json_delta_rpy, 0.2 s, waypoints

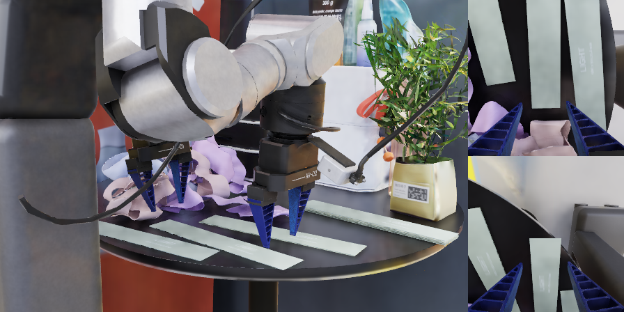R 215 -247 42, 1 0 -100, -100 -6 -1, 64. L 207 2 44, 2 -24 -97, -100 -5 0, 64. Camera -421 -762 329, 71 68 -20, 69 -72 0

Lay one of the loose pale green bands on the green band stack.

{"right": {"position": {"x": 0.5, "y": 2.1, "z": -0.4}, "rotation": {"roll": 0.1, "pitch": 0.5, "yaw": -1.4}}, "left": {"position": {"x": 0.1, "y": 2.8, "z": -6.0}, "rotation": {"roll": 0.2, "pitch": 0.1, "yaw": -0.4}}}
